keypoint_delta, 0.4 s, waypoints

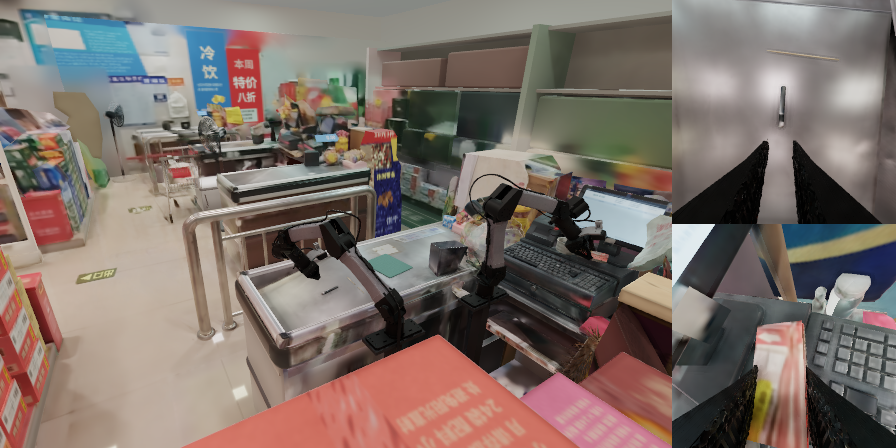R 983 616 1217, 63 71 -31, -65 25 -72, 46. L -84 761 1299, 50 81 30, 54 -2 -84, 27. Camera 836, 0 37 93, 100 0 0

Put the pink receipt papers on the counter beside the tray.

R380447554470530531507513537 L500500500502500496498500504
